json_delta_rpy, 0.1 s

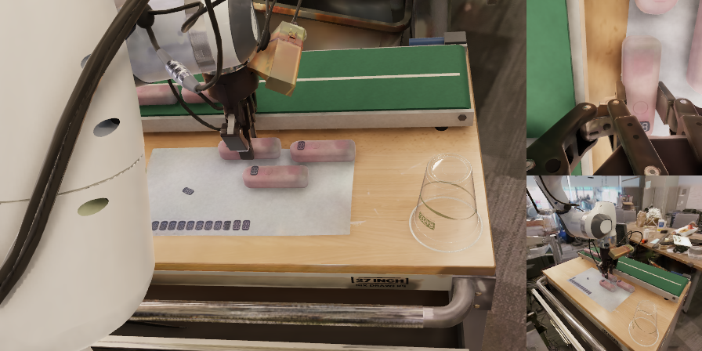R 562 46 21, 0 0 -100, -100 -2 0, 30. Camera -120 -195 697, 66 22 -72, 15 -98 -16

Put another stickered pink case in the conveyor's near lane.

{"arm": {"position": {"x": -0.4, "y": -0.1, "z": 4.3}, "rotation": {"roll": 0.1, "pitch": 0.1, "yaw": 0.0}, "grip": 0.00}}
